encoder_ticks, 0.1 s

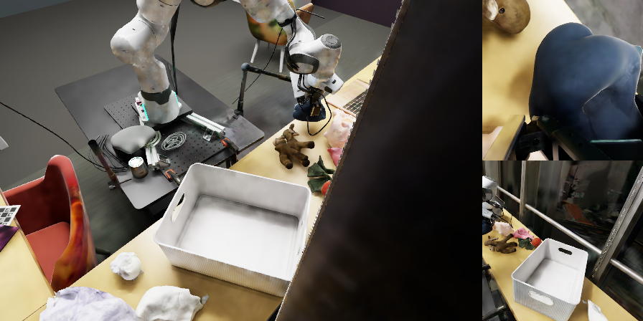R joints 35 38 16 -106 5 143 -13, 382 514 94, -17 16 -97, -81 54 23, 75. Camera 964 -311 827, -53 41 -74, 61 79 0
2445,2483,2229,838,2109,3677,1903,75

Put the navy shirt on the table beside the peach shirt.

2457,2574,2221,892,2095,3730,1892,36
